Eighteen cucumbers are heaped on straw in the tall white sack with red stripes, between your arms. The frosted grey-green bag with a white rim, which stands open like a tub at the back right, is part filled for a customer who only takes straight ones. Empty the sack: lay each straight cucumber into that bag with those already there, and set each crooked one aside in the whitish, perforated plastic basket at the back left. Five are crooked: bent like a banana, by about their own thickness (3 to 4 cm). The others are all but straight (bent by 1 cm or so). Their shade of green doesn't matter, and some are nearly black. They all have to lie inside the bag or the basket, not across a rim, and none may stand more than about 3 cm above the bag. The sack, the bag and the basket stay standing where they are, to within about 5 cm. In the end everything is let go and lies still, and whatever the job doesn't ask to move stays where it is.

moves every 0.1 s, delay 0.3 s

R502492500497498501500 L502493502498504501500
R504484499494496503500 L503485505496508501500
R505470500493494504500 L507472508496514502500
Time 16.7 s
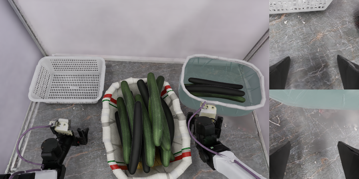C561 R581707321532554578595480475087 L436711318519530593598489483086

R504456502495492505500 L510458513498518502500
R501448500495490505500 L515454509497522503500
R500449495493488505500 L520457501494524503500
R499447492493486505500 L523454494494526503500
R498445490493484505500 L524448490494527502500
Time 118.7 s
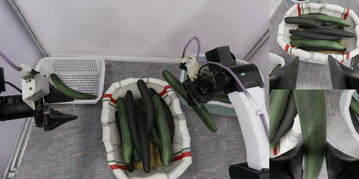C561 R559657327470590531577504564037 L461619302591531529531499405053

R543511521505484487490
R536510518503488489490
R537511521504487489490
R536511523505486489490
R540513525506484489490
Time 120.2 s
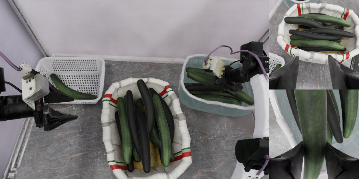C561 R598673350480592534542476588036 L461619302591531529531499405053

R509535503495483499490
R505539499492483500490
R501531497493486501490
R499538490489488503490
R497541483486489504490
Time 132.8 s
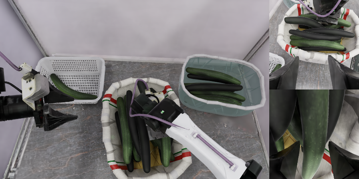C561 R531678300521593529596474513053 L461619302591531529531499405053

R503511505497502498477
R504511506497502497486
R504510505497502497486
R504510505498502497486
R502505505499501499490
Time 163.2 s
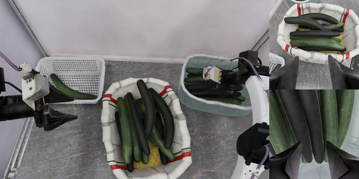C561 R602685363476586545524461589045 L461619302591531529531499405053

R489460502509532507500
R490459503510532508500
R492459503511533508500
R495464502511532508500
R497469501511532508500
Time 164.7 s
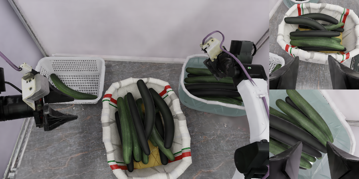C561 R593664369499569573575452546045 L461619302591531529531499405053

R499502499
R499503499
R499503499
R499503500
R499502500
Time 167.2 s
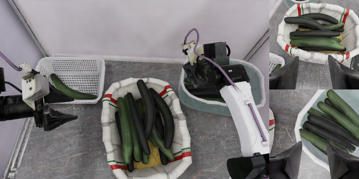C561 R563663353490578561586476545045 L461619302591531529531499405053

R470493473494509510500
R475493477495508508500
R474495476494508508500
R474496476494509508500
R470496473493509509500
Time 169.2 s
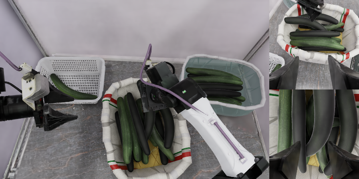C561 R512661320471586542594519527051 L461619302591531529531499405053

R475520484490507501500
R477519485491506501500
R481517487492505501500
R486516491493506500500
R489516494494505500500
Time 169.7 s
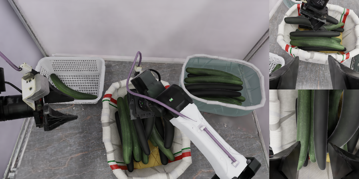C561 R502664313469588537594525522051 L461619302591531529531499405053

R490517495494505499500
R491516495495504498500
R491516496495503498500
R492516496495503498500
R493515497496503498500
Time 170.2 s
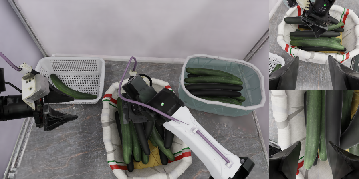C561 R498665310468588535595527517051 L461619302591531529531499405053

R496514498496503498500
R497513500497503498500
R499512501497502498500
R499513502497502497500
R500513502497502497500
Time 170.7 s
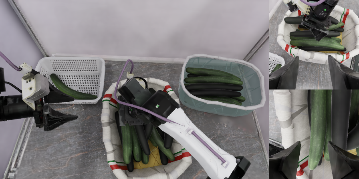C561 R496666309468589533595528515051 L461619302591531529531499405053

R500512502498502497500
R501511501498501497500
R501507500
R502504500
R502502500
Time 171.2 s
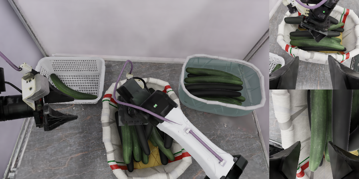C561 R495668309469590532595528514051 L461619302591531529531499405053

R502501500
R501501500
hold
hold
hold
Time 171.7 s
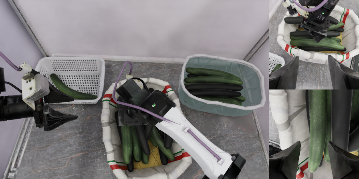C561 R495669309470590532595527513051 L461619302591531529531499405053

hold
R502505494496500499500
R503510488492500498500
R502517487491499496500
R499523487490499495500
R497527488491498495500
R496528489491498495500
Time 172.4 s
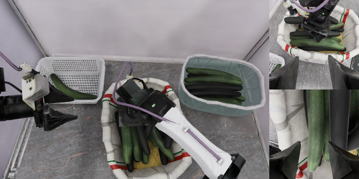C561 R496671308473591530596525512051 L461619302591531529531499405053

R496528489492498496500
R495529490491498496500
R495528490492498496500
R496528492492498495500
R498524493493499496500
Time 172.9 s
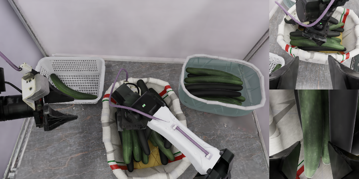C561 R495680305479595522597519512051 L461619302591531529531499405053

R498526492493498495500
R498526492493498496500
R498526492493499496500
R498526492493499496470
R498526492493499496470
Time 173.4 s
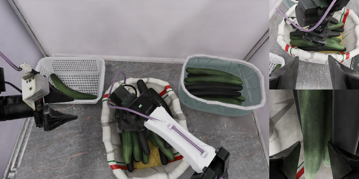C561 R494681305480596521598518512051 L461619302591531529531499405053

R498524493493499496479
R500522494494498496487
R500522494494498496487
R500522494494498496487
R500517494495498497490
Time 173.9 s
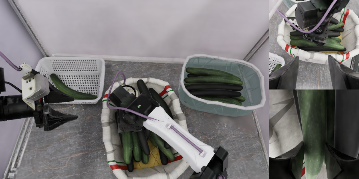C561 R494682305480596520598518512035 L461619302591531529531499405053

R501512495496499498490
R501503496498499500490
R502495497499499502490
R505480498501499504490
R508466500502499505490
R510454501504499507490
R513442502505499509490
R509447503505499509490
R507455504505499509490
R506464504505499508490
R505470502504499508490
R504471503504499508490
R503471503505499508490
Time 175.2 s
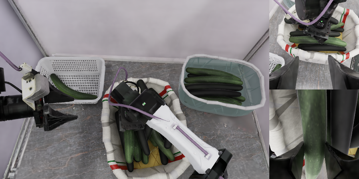C561 R496675304479596520598519512035 L461619302591531529531499405053

R503471503505499508490
R502473502505499507490
R499480501504499505490
R497491501502500503490
R496502502
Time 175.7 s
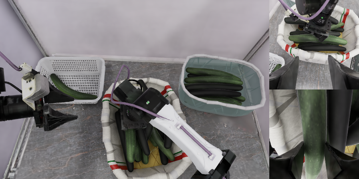C561 R498670305475594522597522513035 L461619302591531529531499405053

R497508501
R497508501
R498507501
R498507501
R498507501
R498507501
R498507501
R498507502
R499505501
R500503501
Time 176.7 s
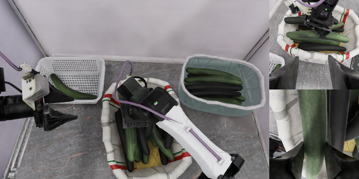C561 R497666305472593524596525514035 L461619302591531529531499405053

hold
hold
hold
hold
hold
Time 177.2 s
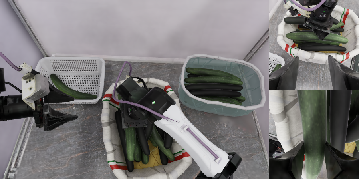C561 R497668305473593524596524514035 L461619302591531529531499405053

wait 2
R509494503502496499490
R519489507503493498490
R531484511505489497490
R542478515507487496490
R538477510507487497490
R540472508508486497490
R541469505509485496490
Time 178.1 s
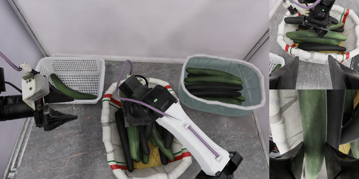C561 R502669309475594524596521518035 L461619302591531529531499405053

R542471505509484495490
R546473508509484494490
R548474511509484494490
R550474513510484494490
R537477507508487495490
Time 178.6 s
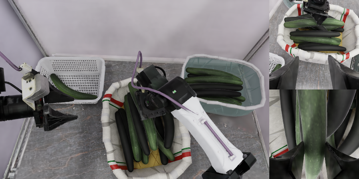C561 R516664314476593527594515532035 L461619302591531529531499405053

R536477507508486495490
R537479508508485494490
R543479512509484493490
R537480509508487495490
R538480511509487495490
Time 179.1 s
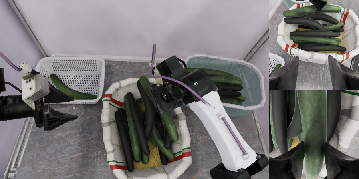C561 R530661320479593530590506544035 L461619302591531529531499405053

R537480512510486494490
R541481515510484493490
R533484512509486494490
R534486515509486494490
R533487518509485494490
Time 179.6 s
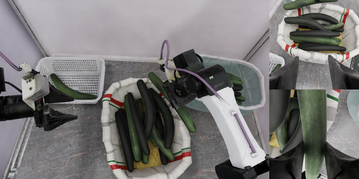C561 R544659326483593533584496554035 L461619302591531529531499405053

R537488522510484493490
R529489518509486495490
R530491522510486494490
R529493524510485494490
R533495528510483493490
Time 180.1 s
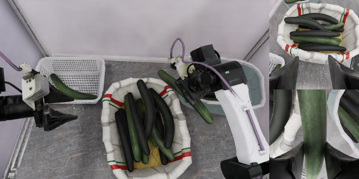C561 R558659332486592536577487563035 L461619302591531529531499405053

R526496523508486495490
R528499526508486494490
R526503529508485494490
R529506534508483494490
R522508529507486495490
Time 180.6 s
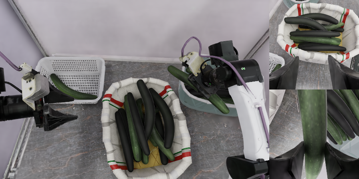C561 R571658339488590542568477569035 L461619302591531529531499405053

R525510531507486495490
R524510533508486494490
R527510538509484494490
R521509533508487496490
R523511533508487496490
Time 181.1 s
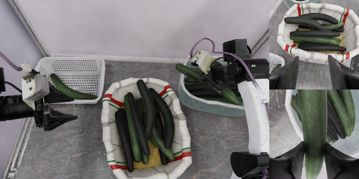C561 R582660347488588546557468576035 L461619302591531529531499405053

R523510534509486496490
R525511538511484496490
R520510533509487496490
R520513534509487496490
R519514535510486496490
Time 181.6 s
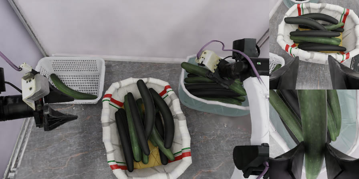C561 R592664356487585551546460579035 L461619302591531529531499405053

R521515539511485497490
R523519542512485497490
R525522543512485497490
R520518541513485497490
R515518541514485498490
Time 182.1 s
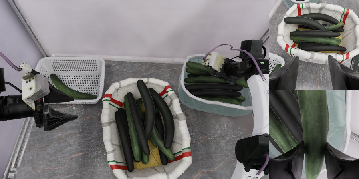C561 R602672366485582555536453581035 L461619302591531529531499405053

R510518541514484499490
R506514536513486500490
R504521534511487502490
R502524533511487503490
R500513528511489503490
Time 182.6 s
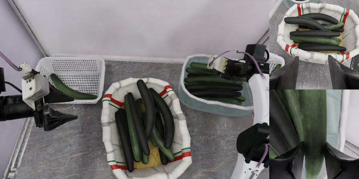C561 R611684377480578559525446580035 L461619302591531529531499405053

R498514525510490504490
R496516522509492505490
R495516519509493504490
R496519514507494503490
R496516510505494503490
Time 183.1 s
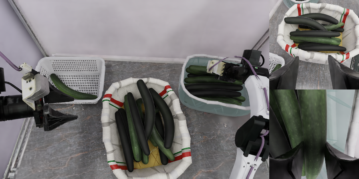C561 R613695383474575561521443579035 L461619302591531529531499405053

R496512507504495503490
R496511504502496503514
R496511503501496503514
R496511500500496503512
R496511499499497503500
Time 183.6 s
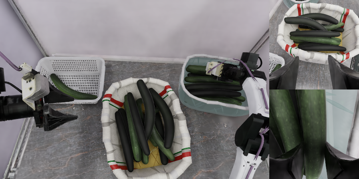C561 R613698387472571565519438576035 L461619302591531529531499405053

R496511499499497503500
R497510499499497502500
R497510499499497502500
R497508498499498501500
R497505496
